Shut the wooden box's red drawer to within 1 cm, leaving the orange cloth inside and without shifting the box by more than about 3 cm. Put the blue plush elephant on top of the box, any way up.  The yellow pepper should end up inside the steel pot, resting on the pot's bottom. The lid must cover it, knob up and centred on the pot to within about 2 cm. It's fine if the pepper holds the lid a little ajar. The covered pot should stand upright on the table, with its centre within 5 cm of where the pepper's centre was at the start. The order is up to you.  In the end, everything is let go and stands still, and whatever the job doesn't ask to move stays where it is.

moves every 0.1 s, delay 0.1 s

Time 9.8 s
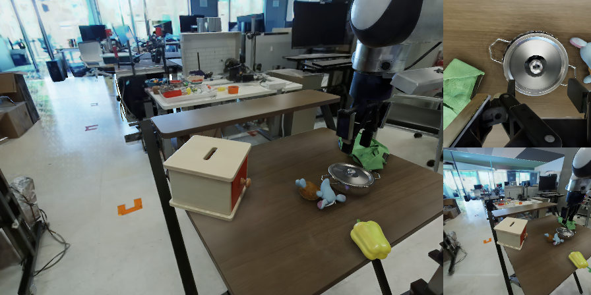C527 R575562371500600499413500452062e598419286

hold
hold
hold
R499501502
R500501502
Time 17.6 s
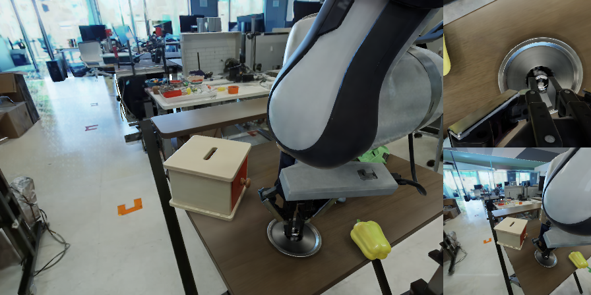C527 R531583332501600500400501492018e572429271

R491501506
R492501505
R493501504
R496501502
hold
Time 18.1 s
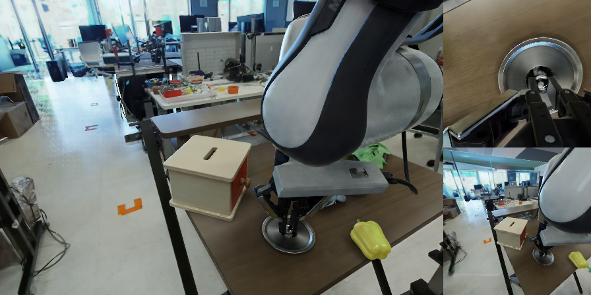C527 R529583334500600501400500493018e572430272

hold
R502501498
R502501498
R502501498
R502501498
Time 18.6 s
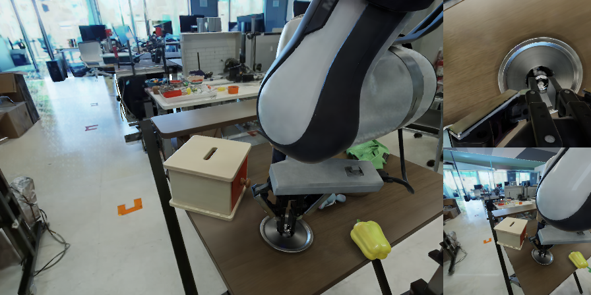C527 R528583334500600500400500494018e572431272

R502501498
R502501499
R502501499
R502501499
R502501499
R502501499
R502501499
R502501499
R502501499
R502501499
R502501499500500500540
R502500499500500500540
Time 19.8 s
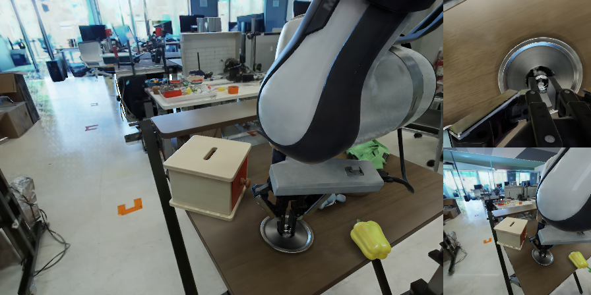C527 R529583334500600500400500494018e572431272

R502500499500500500540
R500499501501500501540
R499498501501500501540
R498497501501500501540
R497496502501500501533
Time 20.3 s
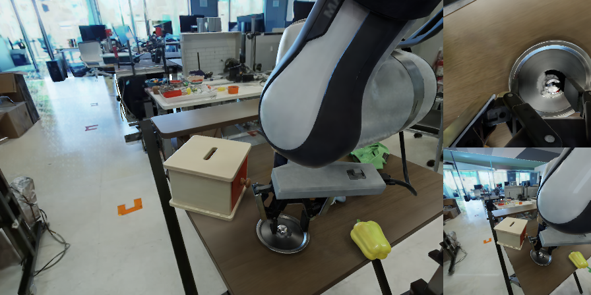C527 R530585333501600499400501494060e572431272

R497495503502500501524
R497495503502500501514
R497495503502500501505
R498495502
R499496500
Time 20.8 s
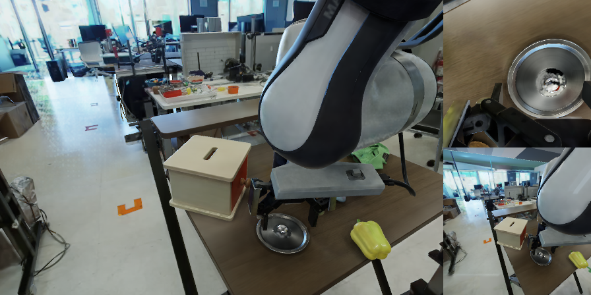C527 R529584334500600500400500494089e572431272

R500497499
R501498499
R501499498
R502500498
R502500499
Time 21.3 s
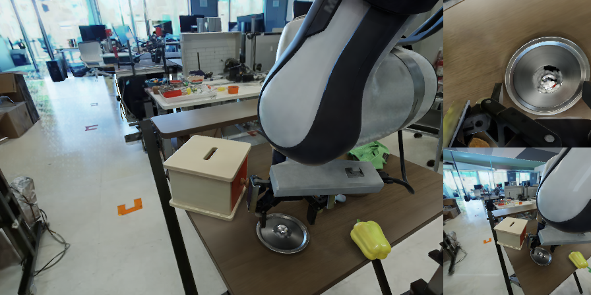C527 R529583334500600500400500494089e572431272

R503490497
R504479496
R511461495
R519446493
R541446486
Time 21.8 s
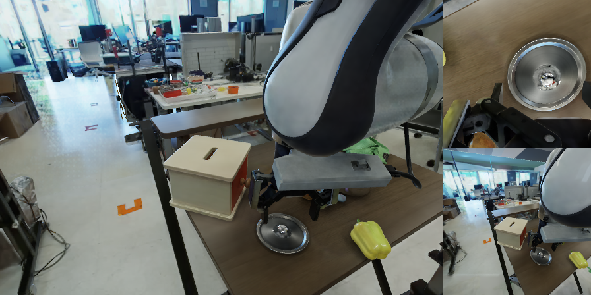C527 R530578333500600502400500494089e574426270

R562452479
R574465474497500499500
R577476474
R563484480
R548488486499497501500
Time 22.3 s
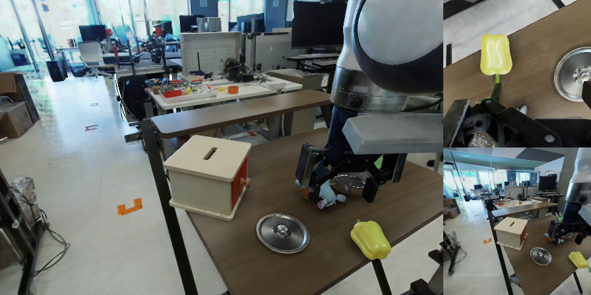C527 R550565327501600501400501497089e585411265

R532490492500497501500
R522492497500497501500
R512494501500497501500
R506495504500497501500
R502496506500497501500
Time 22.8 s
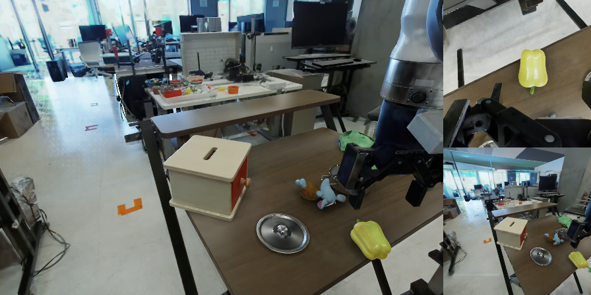C527 R562563323501600500400501497089e592405263

R501497507501497501500
R501497507501497501500
R501498507500497501500
R501498506
R500498505
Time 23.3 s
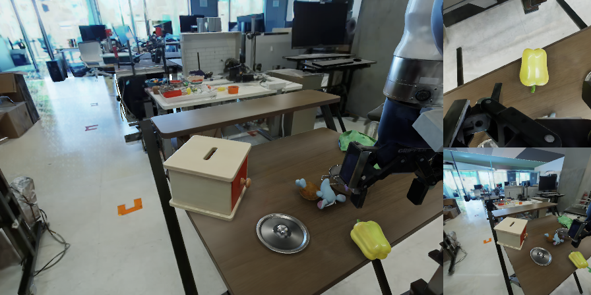C527 R562562323501600500400501495089e592405263

R498499503
R496500501
R496501500
R497501500
R498501501
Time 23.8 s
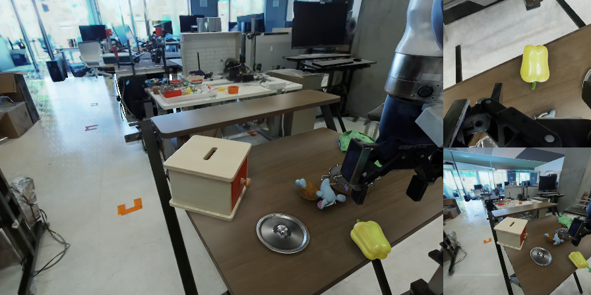C527 R562562324500600500400500493089e593405264

hold
hold
R500502499
R500502499
R500502499
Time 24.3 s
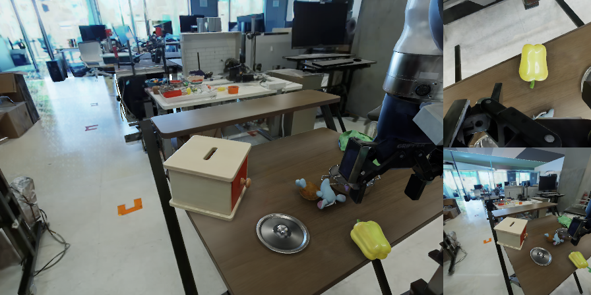C527 R562561324500600500400500493089e593405264

R500502500
R500502500
hold
hold
hold
hold
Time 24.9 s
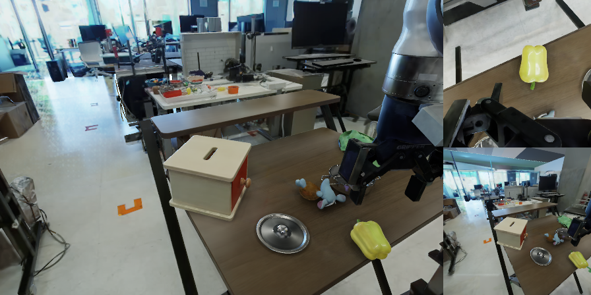C527 R562562324500600499400500493089e592406265

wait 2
R498511503501502500500
R496521506
R496537506501503500500
R497550507501503500500
R499550508
R500546508
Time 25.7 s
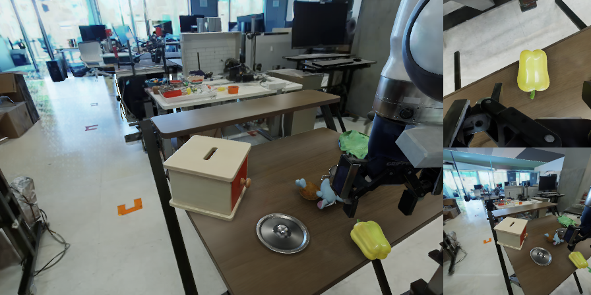C527 R561570324500600498400500497089e589410269

R501537506503500501500
R501529504503499501500
R501517504503499501500
R500508504503499501500
R499502505503499501500
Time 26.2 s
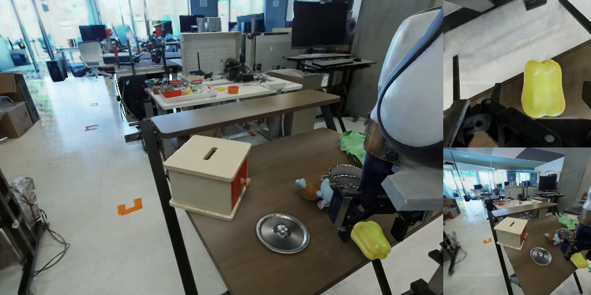C527 R562583323501600497400501498089e585420276

R499499505503498501500
R500499505503498501500
R500499504503498501500
R501499503503499501500
hold
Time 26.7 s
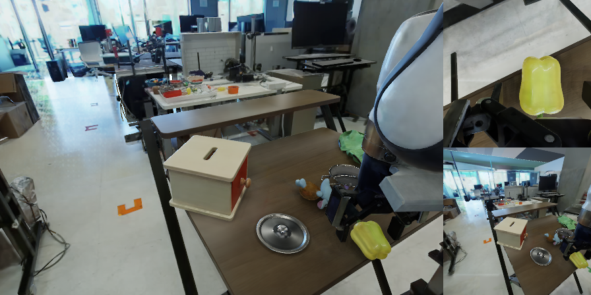C527 R561583325500600499400500497089e585420277

R503500499
R503500498
R502500497
R501499498
hold
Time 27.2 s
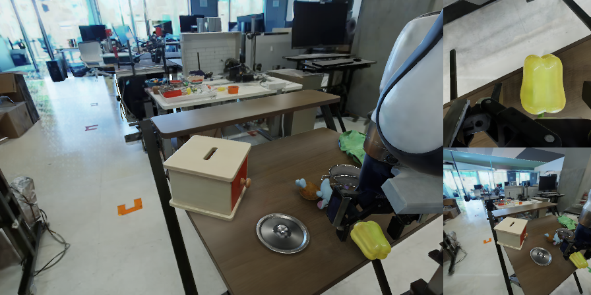C527 R562584325500600500400500497089e585421277

hold
hold
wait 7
R500499500500500500460
R500499499500500500460
R500499499500500500460
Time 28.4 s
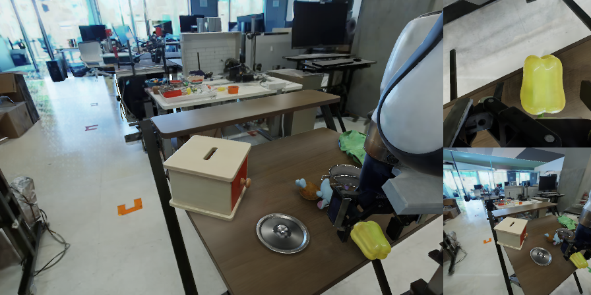C527 R562583325500600500400500497080e585420277

R501500499500500500460
R501500499500500500460
R500500499500500500460
R500500500500500500460
R500500500500500500460
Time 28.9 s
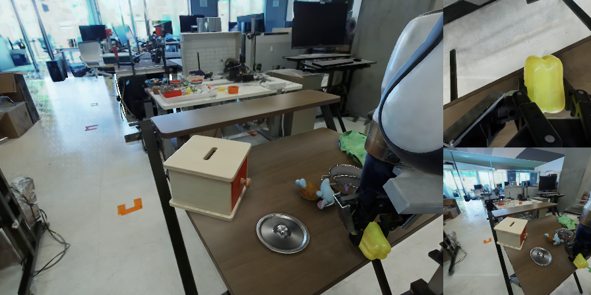C527 R562583325500600500400500497040e585420277

R500500500500500500460
R500500500500500500460
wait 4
R500490498
R501480496
R503461499500496500490
R504445503499493499490
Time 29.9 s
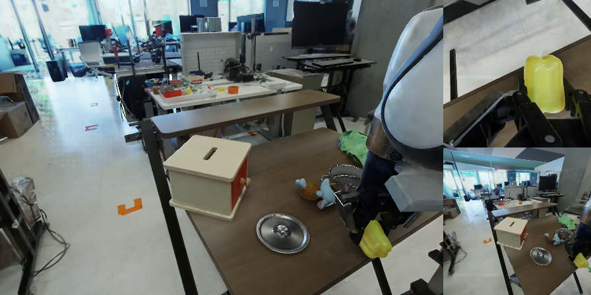C527 R562580325499600501400499497040e587417275

R508447518498476499490
R512455532498460499490
R517474543498449498490
R521491550498444497490
R518503552498441497490
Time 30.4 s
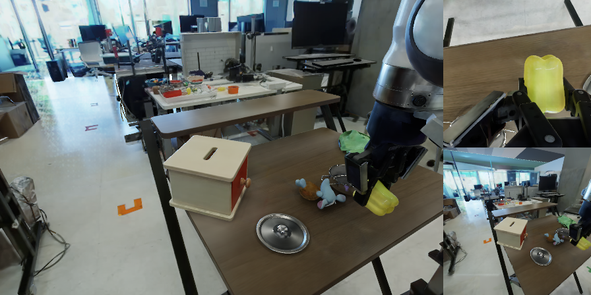C527 R565565336498600502412500453040e596409273

R514509550498439497490
R511513550498439497490
R510516551498438497490
R511517554498440497490
R513518557498442498490
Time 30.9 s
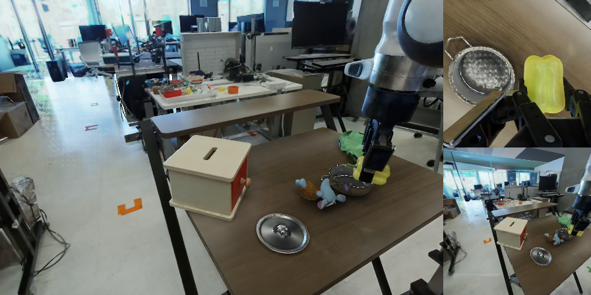C527 R570565351498600502462501407040e604412282

R512517552498455498490
R511516544498467498490
R507515534498480497490
R504514526498489497490
R502512518498494497490
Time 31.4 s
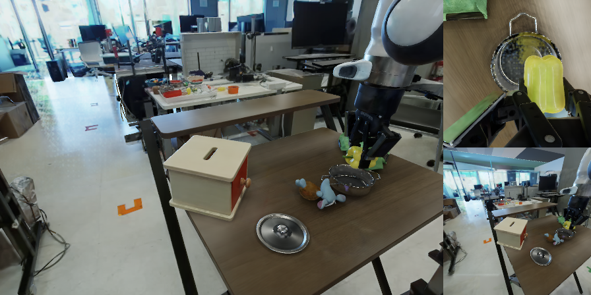C527 R575567366498600501508502400040e610419291

R501510512498496497490
R502509508498497497490
R503508506498497497490
R504508506498498498490
R504508506498498498490
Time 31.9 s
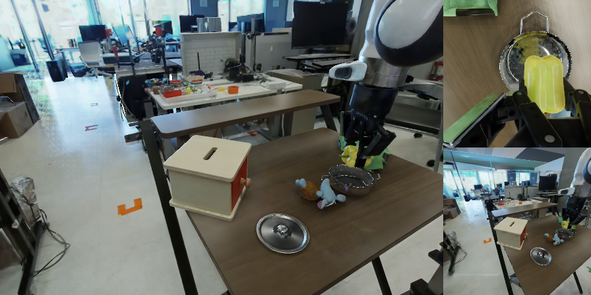C527 R574568368498600501511501401040e610421292

R503507506
R502506504
R500504502
hold
hold
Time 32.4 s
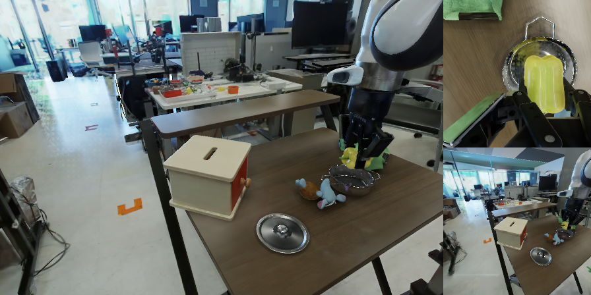C527 R575570370500600499512499401040e610423294

R500498499
R500497499
R501498499
R501498499
R501498499
R501498499
R501498499
R501498499
R501498499
R501498498
R501498498
R501498498
R501499498
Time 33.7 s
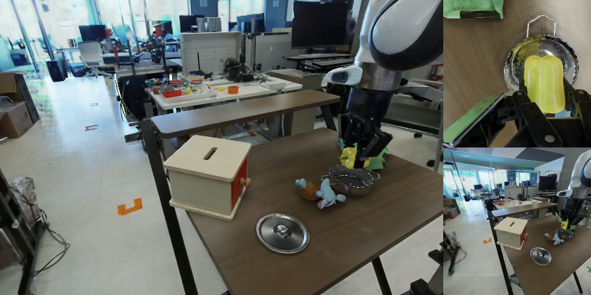C527 R575570370499600500512500401040e610423294

R501500498
R501500498
R501500498
R501500498
hold
hold
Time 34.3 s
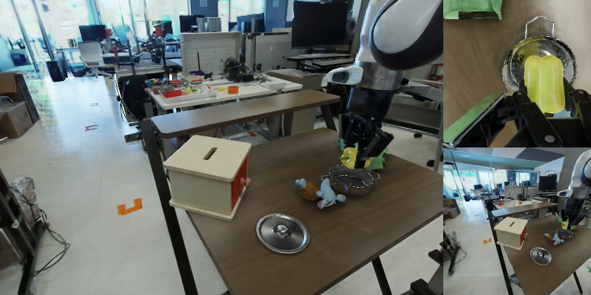C527 R575570370500600499512499401040e610423294

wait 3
R498509501
R497517501
R497523501
R496528502
R496530504
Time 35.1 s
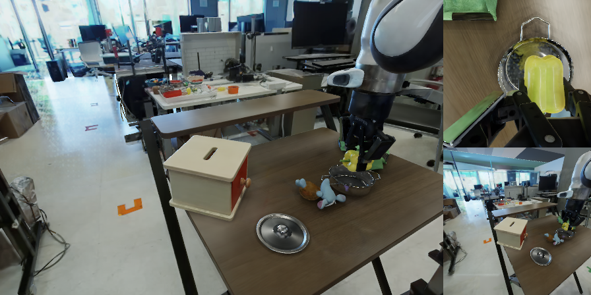C527 R576572368500600498512498401040e610424295

R495531507
R496530507
R496529507
R496522509
R496517511503500500490
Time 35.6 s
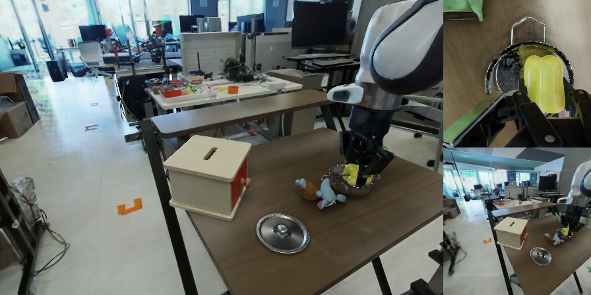C527 R576579365500600497512497401040e609427297

R495512512503500500490
R495509513503500500490
R495509513503500500490
R495509512503500500490
R496509510
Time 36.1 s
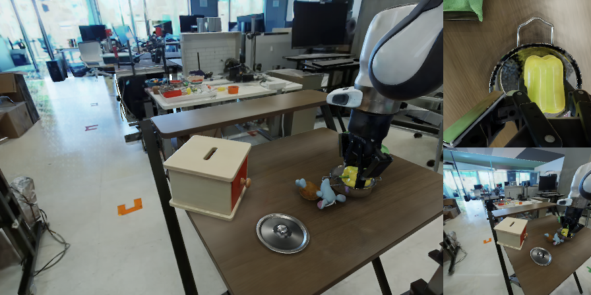C527 R575581367499600498513498401040e609429298

R497508507
R498505504
R499502502
hold
hold
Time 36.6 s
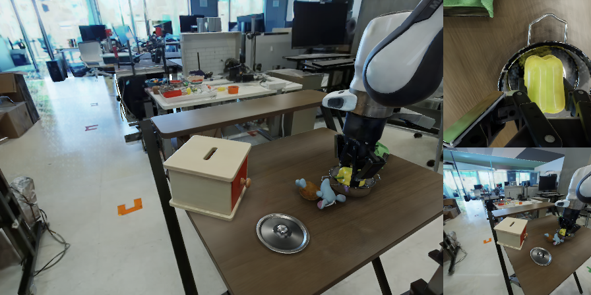C527 R574583369499600500512500401040e608431299

R501500498
R501500498
R501500498
R501500498
R501500498
R501500498
R501500498
R501500498
R501500498
R501500498
R501500498
R501500498
R501500498
R501500498500500500515
R501500498500500500515
R501500498500500500515
R500499500500500500509
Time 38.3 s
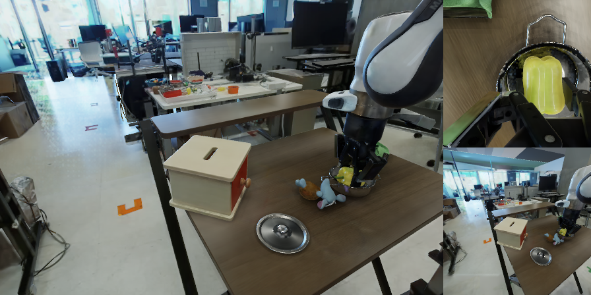C527 R575583368500600499512499401050e608431299

R498497503
R498496504
R498496503
R498497503
R498497502
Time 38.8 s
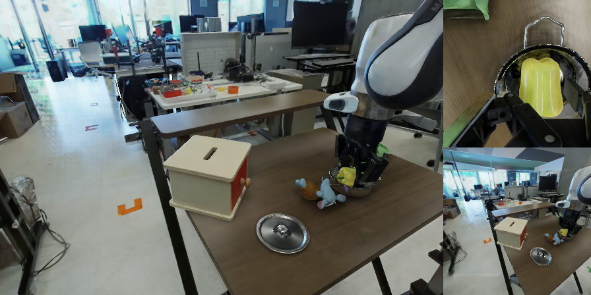C527 R575583368500600499512500401055e608431299

R499497502
R499497502
R500488499
R501479495
R504465494
R509454492
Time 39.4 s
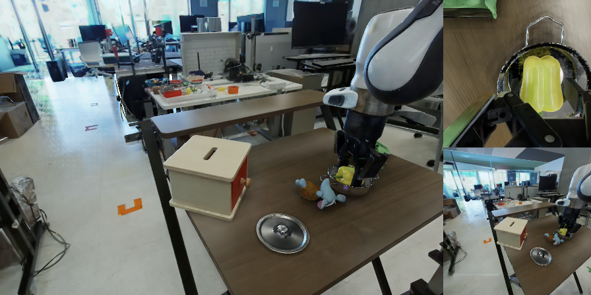C527 R574580370499600501512501401055e609430298

R527460495497498499500
R545470499497497499500
R550495499497496499500
R547517496496496500500
R529529491496496500500
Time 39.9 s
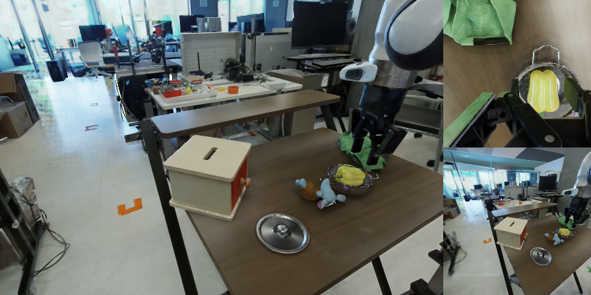C527 R585569373500600503512503401055e613422295

R512534491497497501500
R501533491498497501500
R497530492499497501500
R498522496500497501500
R498514499500497501500
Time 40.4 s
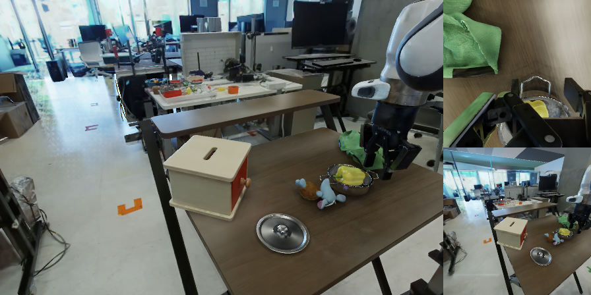C527 R591579370501600499513499401055e616426298

R498509501
R498506502
R498505502
R498505502
R498505502
R499505502
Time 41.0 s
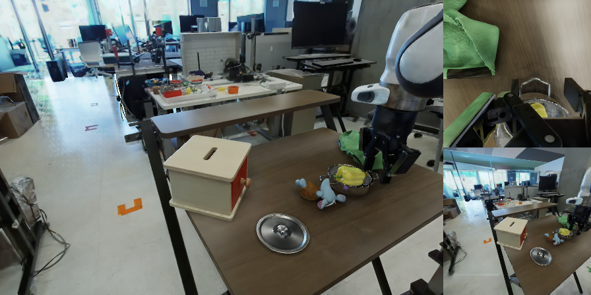C527 R591580370501600500515499401055e616428299

R499504501
R499503501
hold
hold
hold
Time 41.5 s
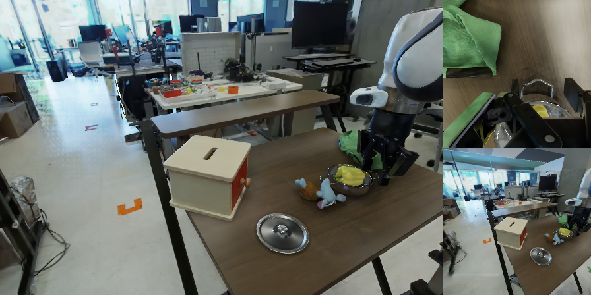C527 R590581370501600500516500401055e616429299

hold
hold
hold
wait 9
R501499499500500500460
R501499499500500500460
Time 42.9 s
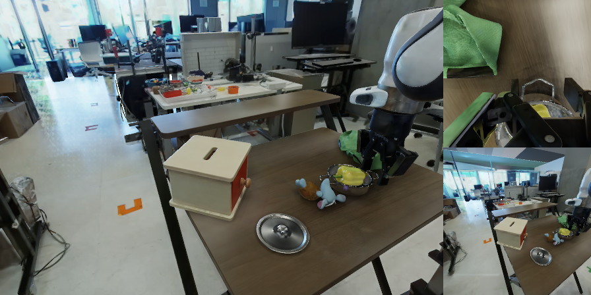C527 R590581370500600500515500401053e616429299

R501499499500500500460
R501499499500500500460
R501499499500500500463
R501499499500500500463
R501499499500500500463
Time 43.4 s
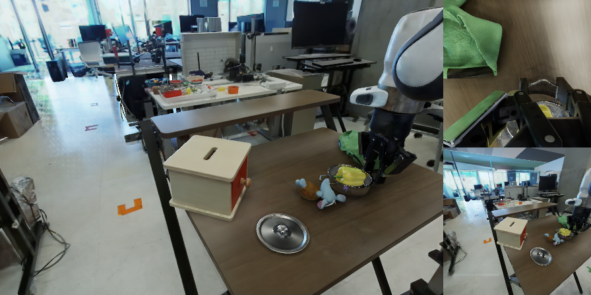C527 R590581370500600500515500401037e616428299

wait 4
R501488496
R502478494
R502457495
R501440496500499500490
R497436485499496500490
R492438473498494499490
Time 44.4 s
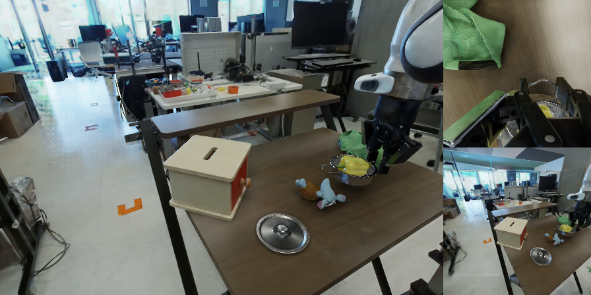C527 R590572371499600501516501401037e617422295

R482458456498492499490
R474477443498491499490
R470493435498490498490
R469500433499489498490
R471509439501489498490
